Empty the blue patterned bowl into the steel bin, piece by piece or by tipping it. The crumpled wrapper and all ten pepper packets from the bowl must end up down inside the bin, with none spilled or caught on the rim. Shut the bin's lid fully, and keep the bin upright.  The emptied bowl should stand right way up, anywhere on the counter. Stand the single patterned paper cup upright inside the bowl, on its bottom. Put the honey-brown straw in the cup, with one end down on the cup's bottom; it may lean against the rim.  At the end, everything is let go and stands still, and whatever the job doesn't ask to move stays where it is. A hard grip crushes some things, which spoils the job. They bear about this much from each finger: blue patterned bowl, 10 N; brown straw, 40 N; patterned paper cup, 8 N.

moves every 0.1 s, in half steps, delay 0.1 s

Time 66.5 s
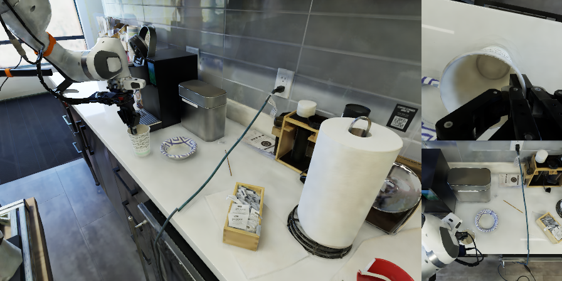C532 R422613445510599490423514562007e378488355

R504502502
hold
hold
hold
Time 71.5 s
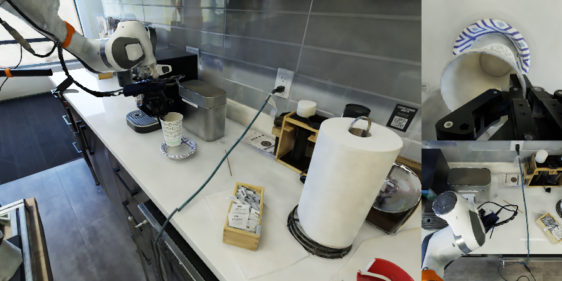C532 R454600439519598498402519500007e381486350

R523506502506484498500
R523506502504484499500
R523506502504486499500
R524504504507486500500
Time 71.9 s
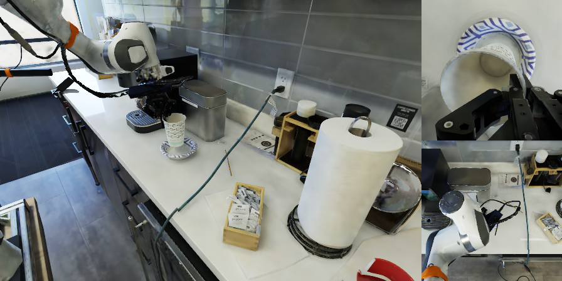C532 R457600438518598499402518493007e382487350

R520504506506490498500
R516502506506492498500
R510502508505496497500
R508500509505498497500
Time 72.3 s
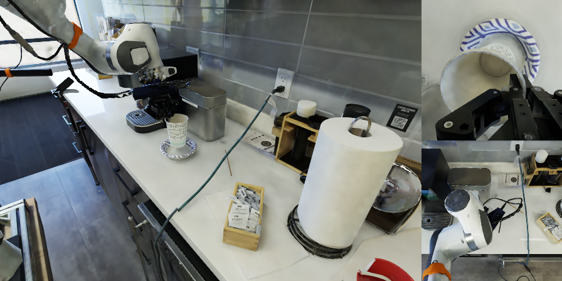C532 R459601437517599500402517489007e383487350

R507500510505498497500
R507500510505498497500
R506500506
hold
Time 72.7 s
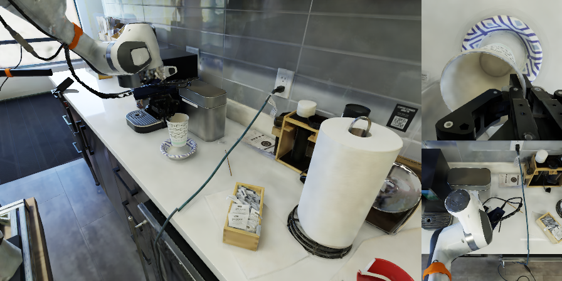C532 R460600439518598502402518489007e383487350

hold
R496502501
R493502500
R494502499
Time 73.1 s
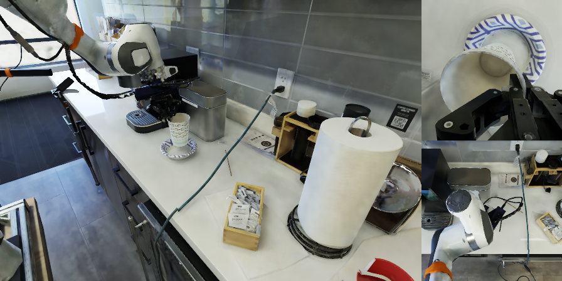C532 R460600439518598503402519489007e383487350

R496502498
R498500497
R498500497
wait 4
R498510501501506502500
R496524505503512501500
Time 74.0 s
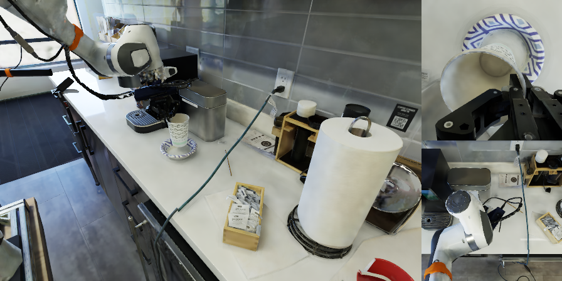C532 R460601439518598503402518489007e383487350

R497536507503518501500
R498546511503522501500
R499538510500516500500
R504536509499510498500
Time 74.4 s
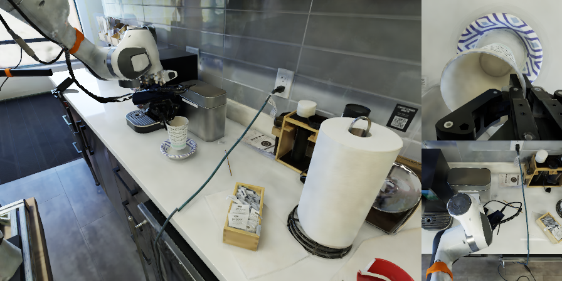C532 R458606439517598503402517497007e384488352

R506532506499506498500
R508528505
R508526502
R508524502
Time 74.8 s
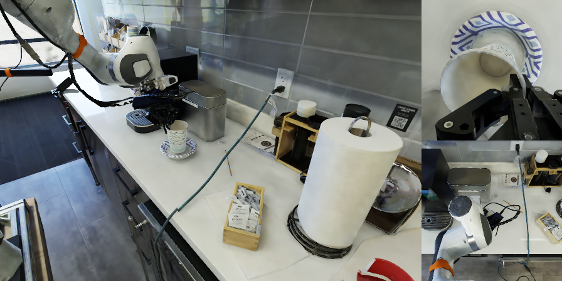C532 R458609440517599503401517498007e385489353

R508524502
R508522502
R508518502
R508516502
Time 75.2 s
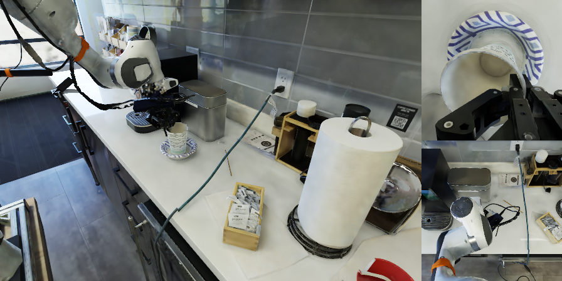C532 R458612440516599503401516499007e386490354

R508512502
R508510502
R508508502497502495521
R508508502497502495521
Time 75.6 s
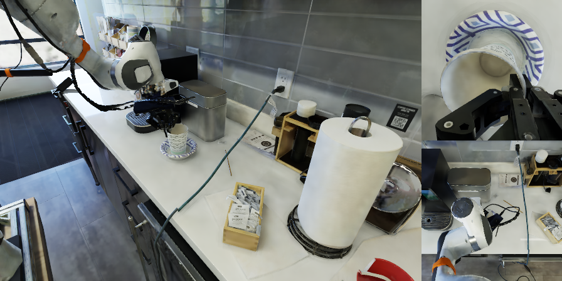C532 R458613440517599503401517499010e387490354

R507506503498502497518
R507504503499500498510
R506502501
R506498501
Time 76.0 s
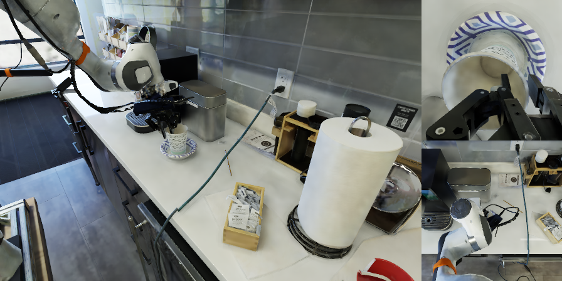C532 R458614440518598502402518499028e387490355

R504498502
R502498503
hold
hold
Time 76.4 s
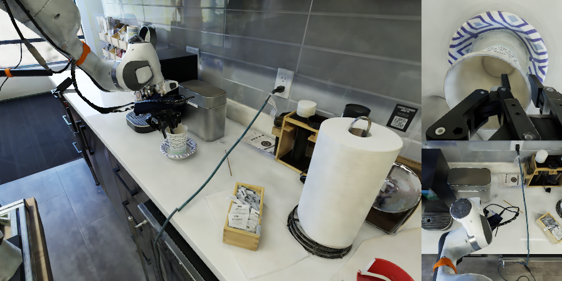C532 R459613440518598502402518499028e387490355

hold
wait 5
R494468499
R487436499
R497410495
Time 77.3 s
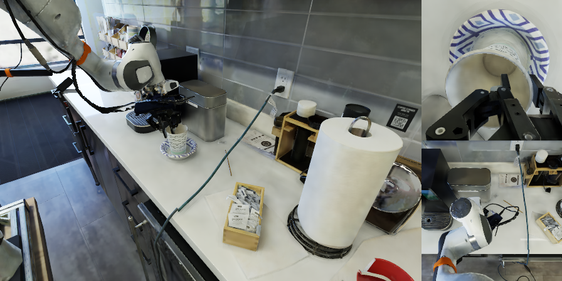C532 R460612441519598503402519499028e387490354

R502394489497500502500
R528408484493500504500
R550430484493498507500
R569454486492498510500
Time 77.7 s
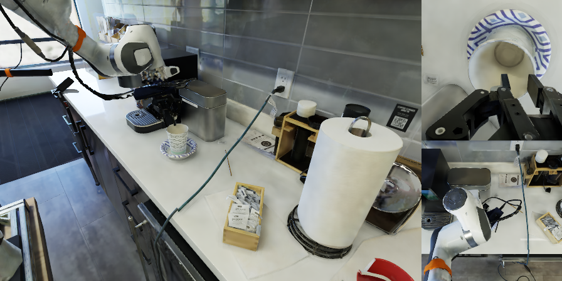C532 R463598441521598500402521499028e385489352

R583484489493496512500
R589506494493496512500
R588522500493496512500
R588534503492496513500
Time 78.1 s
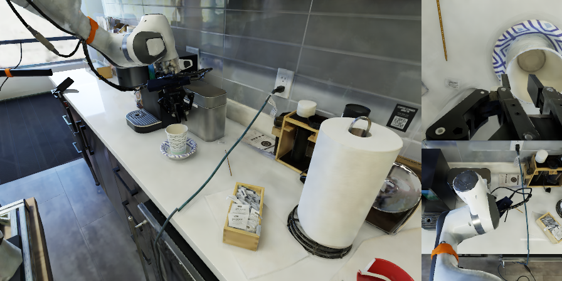C532 R478596438519598496402519498028e391492355

R587538505492496513500
R588540507493496512500
R563530509496496512500
R562534507496496512500
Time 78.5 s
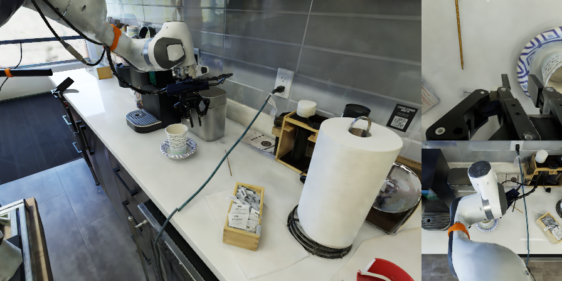C532 R490601437517598493402517497028e399498360

R564536506496496512500
R571540506495496510500
R575554506495496510500
R574564507495496510500
